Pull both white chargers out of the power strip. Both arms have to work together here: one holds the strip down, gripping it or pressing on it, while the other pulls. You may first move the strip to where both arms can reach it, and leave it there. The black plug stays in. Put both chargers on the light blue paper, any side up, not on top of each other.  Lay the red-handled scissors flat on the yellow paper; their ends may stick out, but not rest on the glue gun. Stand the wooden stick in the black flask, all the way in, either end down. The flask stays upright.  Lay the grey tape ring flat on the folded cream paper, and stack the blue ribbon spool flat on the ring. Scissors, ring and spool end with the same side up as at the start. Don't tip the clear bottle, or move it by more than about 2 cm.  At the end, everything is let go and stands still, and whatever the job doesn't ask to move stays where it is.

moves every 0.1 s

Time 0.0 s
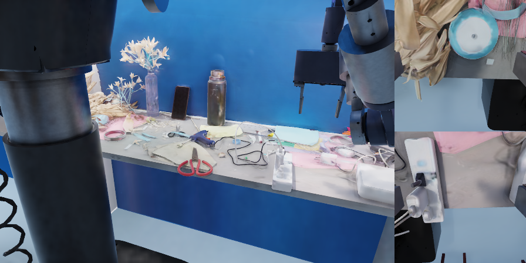C522 R587558432501600502592500460090e587548379 L362573518499600499593501465090e336559468

R490507501499499501478
R480515498497498501478
R471521499496497501494
R464526499495496502500e486510496
R467529498495496502500e490510492
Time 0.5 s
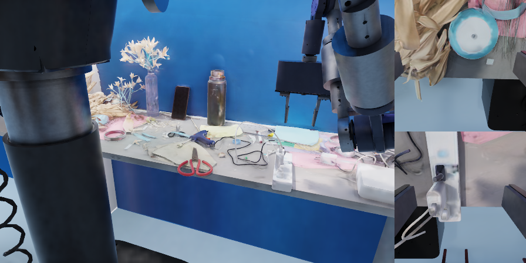C522 R573567434498600498593501464068e581552378 L362573518498600499593501464090e336559468

R474530498495496501500
R484526497497498500500
R492522496
R497513496
R499504496e504499498
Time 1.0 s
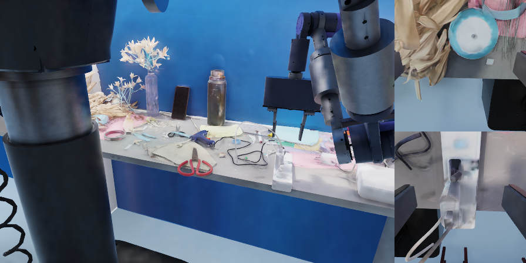C522 R566577434497600496594501466068e578556374 L362573518498600499593501464090e336559468

R500501497e505498499
R501501497
R500502497
R500502496
R500501498
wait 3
R500512496499499501500
R501523492
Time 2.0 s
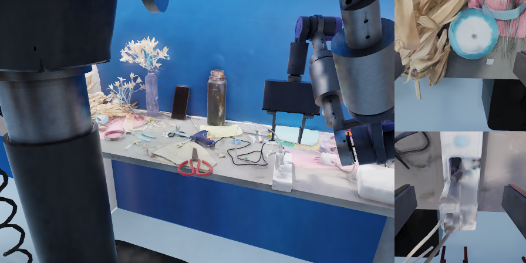C522 R566579433497600495594501467068e578556372 L362573518498600499593501464090e336559468

R500534492
R500542494
R500539496
R500533497
R499522498
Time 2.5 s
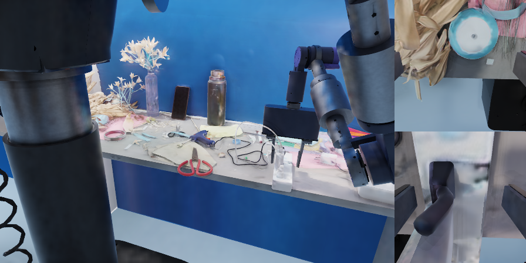C522 R567599430497600494594501467068e577560359 L362573518498600499593501464090e336559468

R499513499
R500506500500500500466
R500501500500500500466
R500500500499500500481
R500500500499500500481
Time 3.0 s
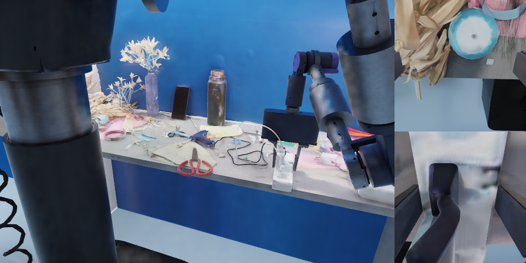C522 R567601431496600494594501467055e577560358 L362573518498600499593501464090e336559468

R500500500500500500481
hold
R501497495500498500490 L513498493
R503493490501496500490 L526496486
R508491480501490499490 L538495480
R511491472500484499490 L545494476
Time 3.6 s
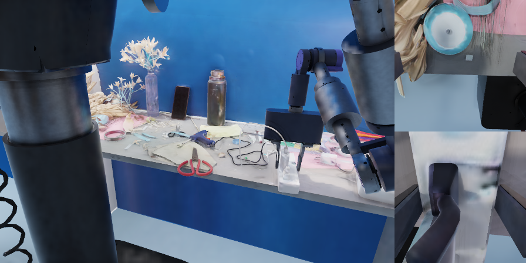C522 R568599424498600495598501478055e580559353 L374571511498600499594501465090e345559465

R514494467499479500490 L555493471501503498500
R517496464500476500490 L561493468502506496500
R515497469500475500490 L563496467503511493478
R512498476499475500490 L563498467504515490478
R510499486500475500490 L562501467505520486494
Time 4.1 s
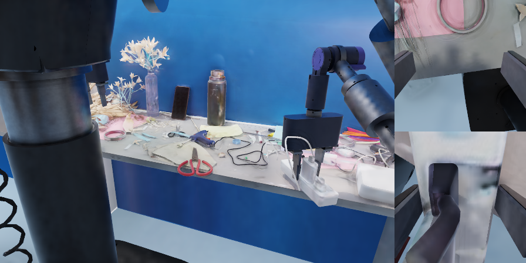C522 R575597409500600494597501526055e593552337 L407569494512599505585492447070e361560454

R507500492500474499490 L563503467506524484500e492508478
R504500496500474499490 L563504466507525483500e483509481
R503499498500474500490 L561505466508526482500
R495500503500476500490 L561505466508526481500
R487500509500479500490 L562505466507527481500
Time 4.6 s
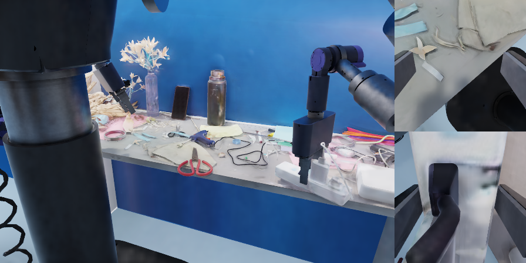C522 R576597408505600495573500568055e601546337 L443570476548587503542479412069e355565443

R476501516500482500490 L561505465507527482500
R468501521500484500490 L560505466507526482500e484502499
R464500524500485500490 L560505466507526482500e488500505
R464500525501485500490 L560504467508526482500
R466502523501486500490 L555503470506523483500
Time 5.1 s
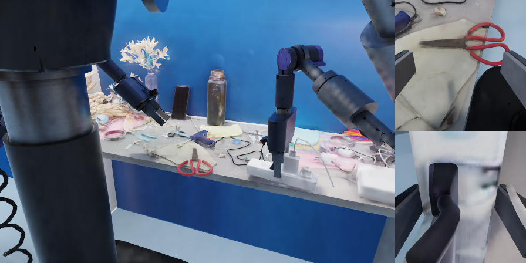C522 R560598418505600497550500586055e596551351 L473572458571569485491487401069e349566442

R469503520500488500490 L549503474505520485500
R477505515500492500490 L539502478505516489500
R484507511500495500490 L531501482503513491500
R491506506 L517500491501507495500e504495515
R495505502 L504500499e498497512
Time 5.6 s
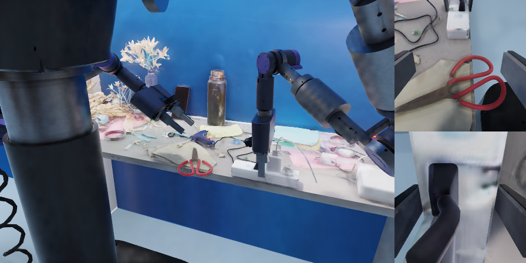C522 R549601425506600497538501592055e589554361 L492574447577556468462499407069e354563448

R498503501
hold
hold
hold
R500500500500500500514
R500500500500500500514
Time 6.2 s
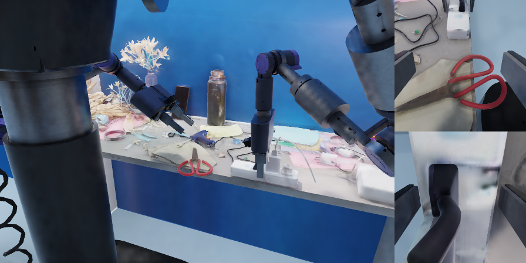C522 R549601425506600497538500593066e589554361 L491574447577556468462499407069e354563449

R500500500500500500505
hold
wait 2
R500493500 L510504496
R500485500 L519508492
R503481497499500497500 L528511488
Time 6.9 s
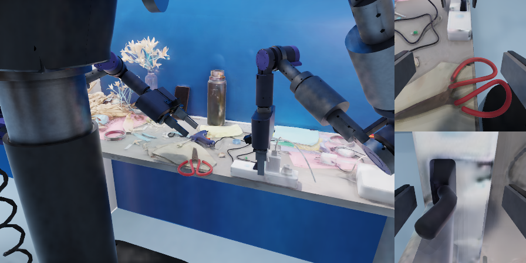C522 R549597425507600497538500593069e589554363 L497577446576556469463499407069e357562449

R506480493498501495500 L535514486
R509485490498501493500 L539516484e525492505
R511491488497500491500 L541517483e526489508
R506496493498500494500 L538516485501501499500
L537514485
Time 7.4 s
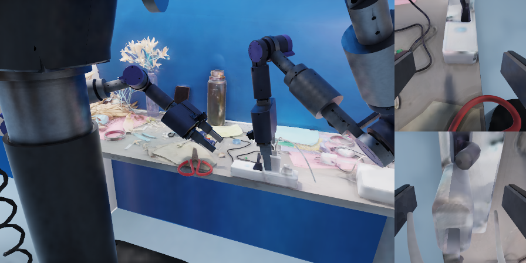C522 R553592420518598493538500592069e589553368 L517586438577556469463499407069e371558449

L530512487
L524509489e518488511
L512504495e508491515
L503500500
hold
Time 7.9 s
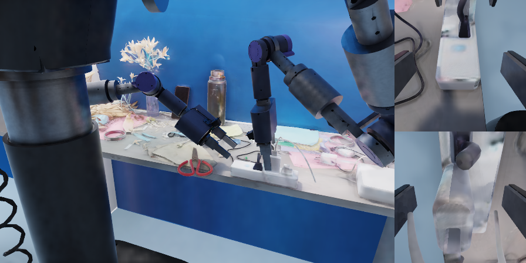C522 R553592420518598493538500592069e589553368 L526588434577555468462500408069e378554450

hold
hold
hold
R500501500500499500473 L506507497
R500502500499499500473 L513514495
R500502499499500500491 L518519493e516489507
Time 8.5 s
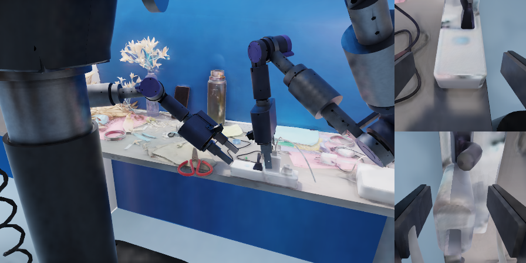C522 R553592420518598492538500592043e589553368 L529594433577556468462499407069e381553450

L521520491500501501500e521485509
L517518495
L513513496
L509509495
L507507496e507491509
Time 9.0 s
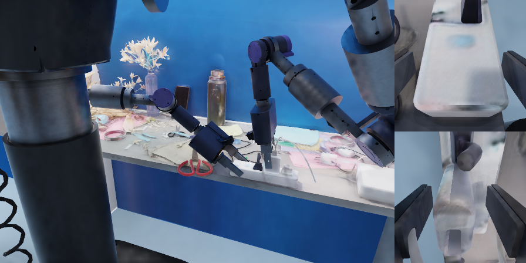C522 R553592420518598492538500592042e589553368 L536602430576556468461499408069e389548450

R500500500500499500466 L504503498500500499466e504492515
R500500500500499500466 L501500500501500499466
R500500501501500500485 L500500501501500500480
R500500500500500500485 L500500500500501500481
R500500500500500500485 L499500500500501500481
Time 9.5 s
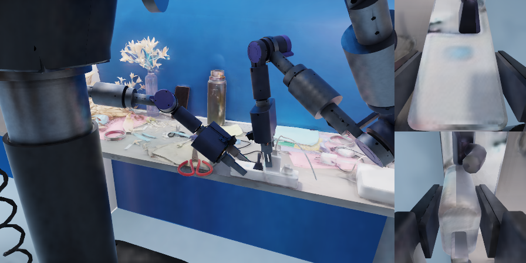C522 R552592420518598492539500592024e589553368 L538601430577556468462499408055e390546454

hold
hold
hold
R500499500 L500501500
L500503500
R500497500
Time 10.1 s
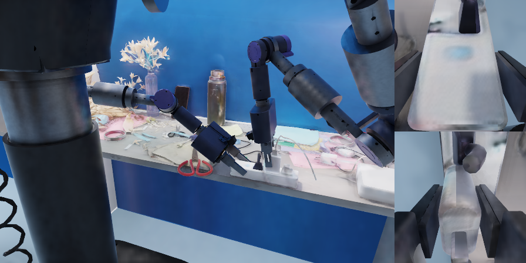C522 R552592420518598492539500592024e588553368 L538601430577555468462499408055e390546454

R500495500 Le501494511
R500493500 Le501493514
R500491501 L499501502
R499489501
R500486500
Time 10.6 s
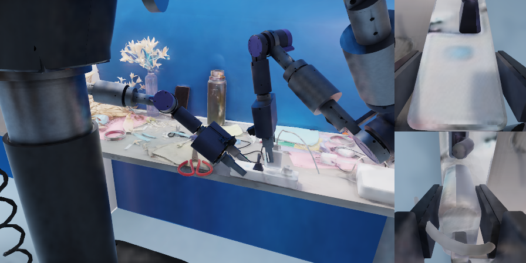C522 R553588420519598493537500593024e588552370 L538601429577555467460501408054e390544457

R500484500
R500483500 Le502493512
R500490500 Le502493511
R499497501e503497504
R499500500e504497503
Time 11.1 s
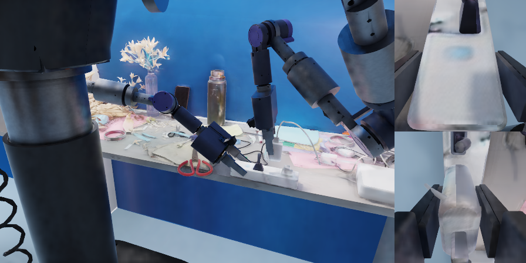C522 R552582420518598493537500593024e588551374 L538601429577555467460500408054e391543459

hold
R507490508
R513480516
R520480530504501498490
R524482542507501497490
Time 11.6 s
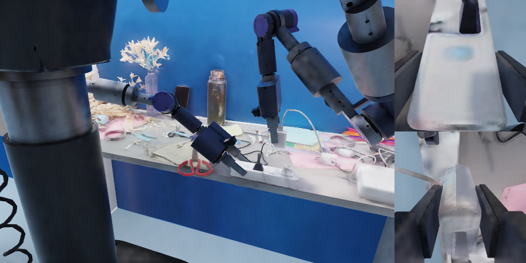C522 R558575430519598496537497593024e591546380 L538601429577555467460500408054e391543460

R526490552509501497490
R528499559511501496490e516482512
R529503561512502495490e513484510
R529503562512502495490
R527503561512501495490
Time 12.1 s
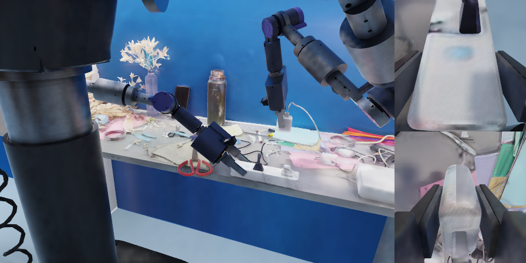C522 R573576462527595516536474590024e597539387 L538601429577555467460500408054e391543460

R527503561512501495490
R527503561512502495490
R527503561512502496490
R526506560510501497490
R525509559508501497490
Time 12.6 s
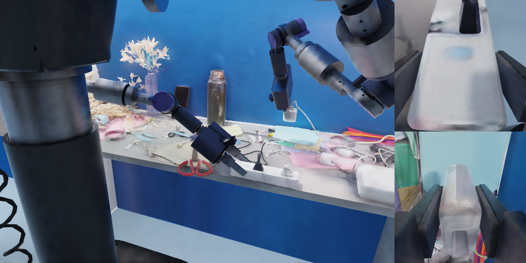C522 R589579495536587534535454582024e595536393 L538601429577555467460500408054e391543460

R521515553506501498490
R518520547503501500490
R512525532
R506528520e484506508
R502526510e487509502
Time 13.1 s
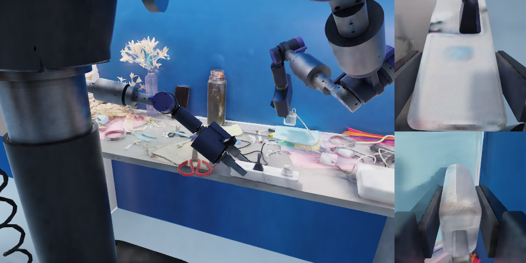C522 R597591514537585537534450580024e588535401 L538601429577555467460500408054e391543460

R499522502
R500514500
R500507500
R500503500
hold
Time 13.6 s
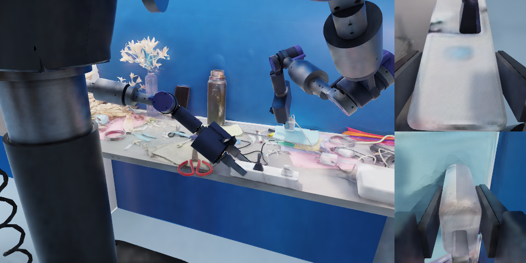C522 R597596514537585537534450580024e587537400 L538601429577555467460500408054e391543460

hold
hold
R500500501501500500514
R500500500500500500514
R500500499500500500505
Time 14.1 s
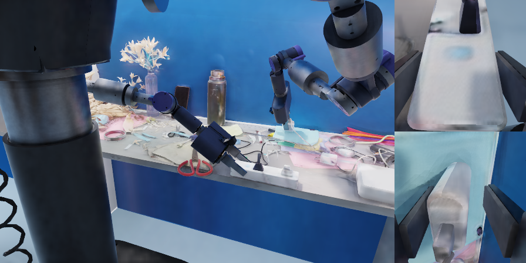C522 R597597515537585538534450580038e587537400 L538601429577555467460500408054e391543460

hold
hold
hold
R497494498
R494488495
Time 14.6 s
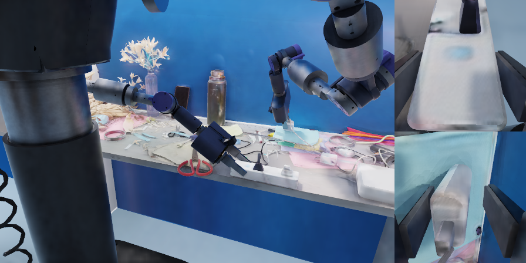C522 R595595514536585538534450580038e587537400 L538601429577555467460500408054e391543460

R492482490
R490477487
R488471480
R486468474
R485472463498499503500
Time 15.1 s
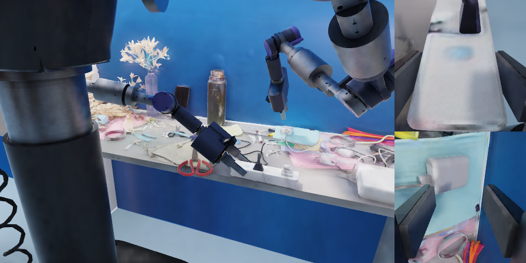C522 R588580503536585538534450580038e591537396 L538601429577555467460500408054e391543460

R484476454496499506500
R487485446495498510500
R487493441494497513500
R488498437493497515500e516508461
R488500436492497515500e515507458
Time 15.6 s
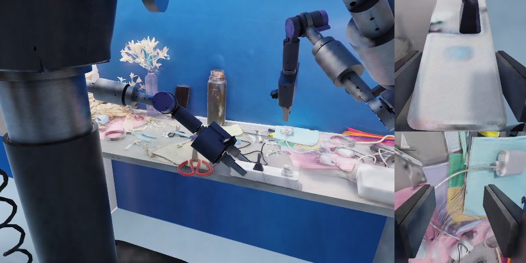C522 R580574473513595529539468586038e600539379 L538601429577555467460500408054e391543460

R489502434492497515500
R489501435492497516500
R488502435492497516500
R488502436492497515500
R488507441493497512500
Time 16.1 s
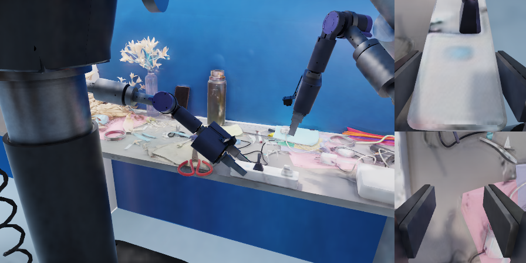C522 R573575438483598515539493592038e608540354 L538601429577555467460500408054e391543460

R486512447495498510500
R485519456497499506500
R486524464498499503500
R488521473
R490518480
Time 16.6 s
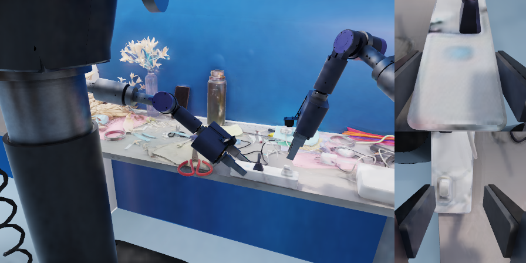C522 R565585418475596510538501592038e608539334 L538601429577555467460500408054e391543460

R495510490e494504488
R499502497e496504497
hold
hold
hold
R500508498500501500500
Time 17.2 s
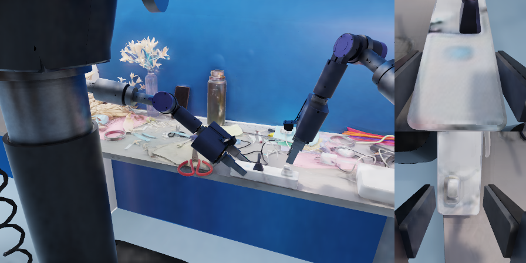C522 R565587417475596510539500592038e607540330 L538601429577555467460500408054e391543460

R499516496500502500500
R499518495
R499518495500502500500
R500514497
R500510499
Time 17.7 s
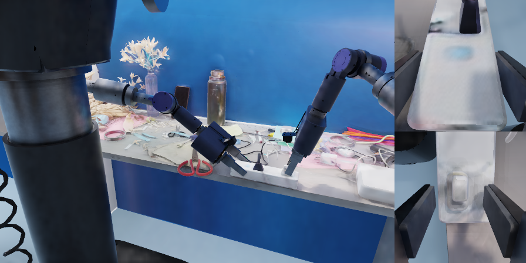C522 R565595415475596511541500591038e605541326 L538601429577555467460500408054e391543460

R500505500500499500469
R500501499500499500469
R499500499500500500488
R500500500500500500488
R500500501500500500488
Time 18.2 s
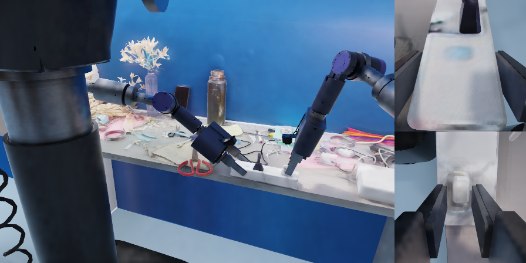C522 R565596415475596511541500591019e605541325 L538601429577555467460500408054e391543460

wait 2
R500499499
hold
R500497501
R500495500
R500493500
R500491500
R500488500
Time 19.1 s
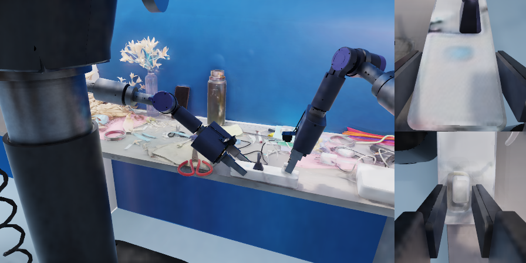C522 R565594415476596511541500591019e605541326 L538601429577555467461500408054e391543460

R500486501
R500484501
R500483500
R500490500
R500497500
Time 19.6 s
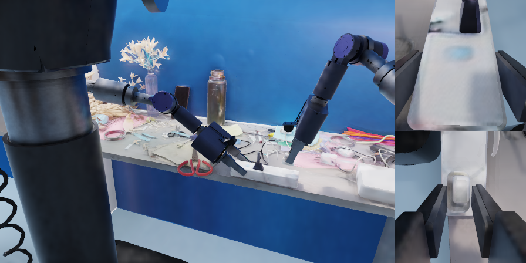C522 R564587415475596511541500591019e607540329 L538601429577555467460500408054e391543460

hold
hold
R505487506 L500499500500500500516
R510475511 L500498500500500500516
R517472525500506500490 L501498500500500500507
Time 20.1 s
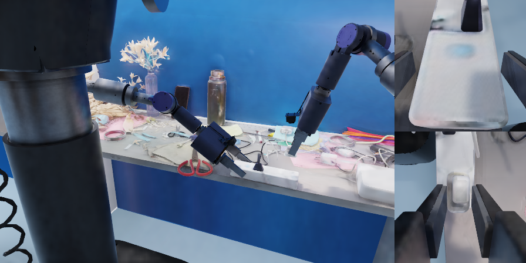C522 R567580419475596511542500591019e608539335 L538601429576556467461500408070e390543460

R523474535500511500490
R527484547501517500490 L496493501e496496513
R529495555501522500490 L492487503e491496518
R529500559501524500490 L486480508
R530502561500525500490 L481474510
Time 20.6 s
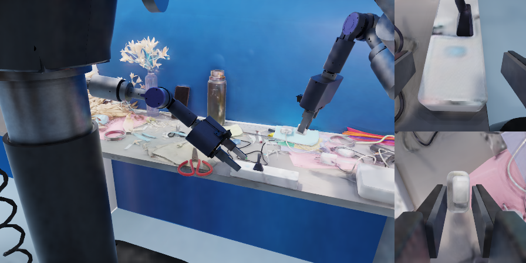C522 R584575446481596519573501568019e607540356 L533595430576556467461499408070e385542467

R530503562500526500490 L473469514
R529503562501526500490 L467465516
R529503561501525500490 L463465518
R529504561500525500490 L462465518
R527508559500520500490 L469472516
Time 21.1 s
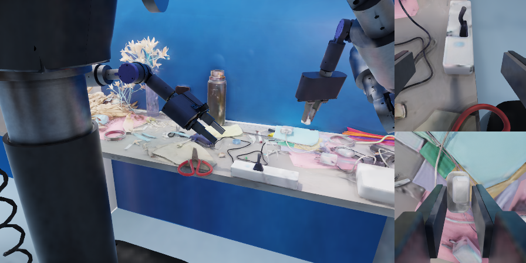C522 R599578475491596525596501528019e600540379 L516578438576556467460499408070e370543478

R525512558501515500490 L475478513
R521520551500509500490 L487487506
R517526545500504500490 L497497502
R511529531
R506530519
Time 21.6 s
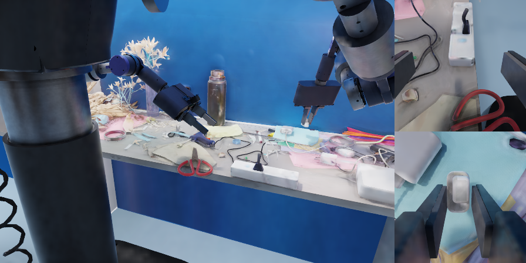C522 R610591501495596527599501513019e592533398 L510572442576556467461499408070e364543482

R502527509
R500522502
R500514500
R500509500
R500504501
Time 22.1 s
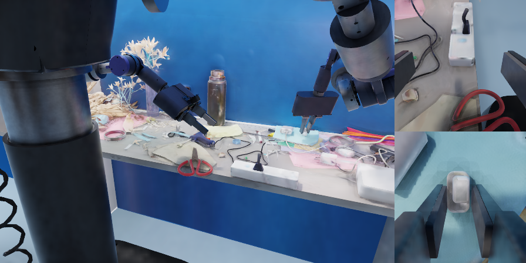C522 R610600503495596527599502512019e590534399 L510572442576556468461500408070e364543482

hold
hold
hold
R500500500500500500516
R500500500500500500516
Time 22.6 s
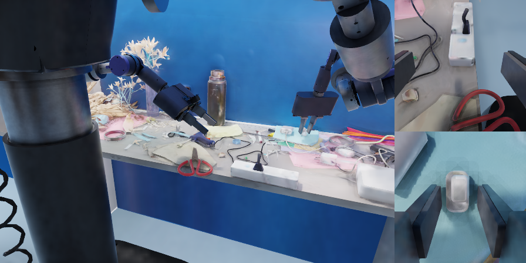C522 R610600503495596527599502512031e590534399 L510572442576556468461500408070e364543482

R500491500500500500505
R500483500
R500476500
R500471500
R500474500
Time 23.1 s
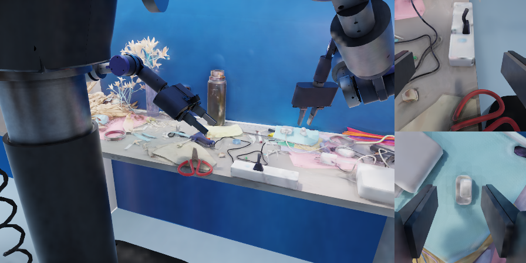C522 R609590503495596526599502514034e591532400 L510572442576556468461500408070e364543482

R500479500
R500489500
R501497500
hold
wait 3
L500499501e500502498
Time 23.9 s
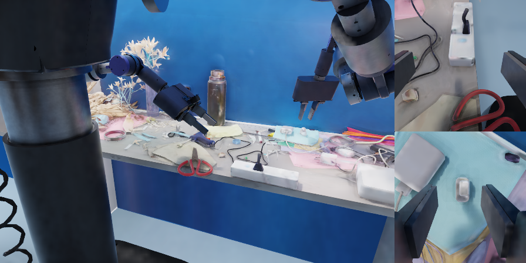C522 R609586504495596527599501514034e592531401 L510572442576556467461499408070e364543482

L497496505502499500500e498505494
L494492510503497501500e496509490
L490490516504496502500e495514484
L484490525505495503500e493518479
L478492535505492504500e491520475
